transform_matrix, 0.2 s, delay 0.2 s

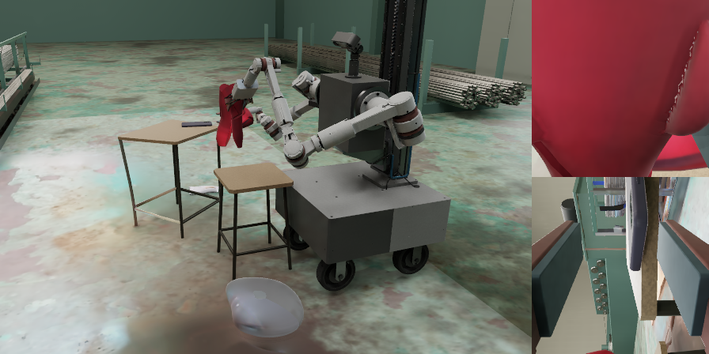R 346 -869 546, 90 43 -1, -1 0 -100, 39. L 447 -179 745, 4 -77 -63, -100 -5 -1, 54. Camera 983 1679 1142, -32 -88 -34, -94 34 0
right matrix: 0.427 -0.007 0.904 0.346 -0.904 -0.004 0.427 -0.869 0.000 -1.000 -0.008 0.546; gripper: 0.039
left matrix: 0.025 -0.999 0.044 0.447 -0.634 -0.050 -0.772 -0.179 0.773 -0.009 -0.634 0.745; gripper: 0.054

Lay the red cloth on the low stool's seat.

right matrix: 0.427 -0.007 0.904 0.346 -0.904 -0.004 0.427 -0.869 0.001 -1.000 -0.008 0.546; gripper: 0.040
left matrix: -0.002 -1.000 -0.003 0.399 -0.646 0.003 -0.763 -0.216 0.763 0.001 -0.646 0.749; gripper: 0.013
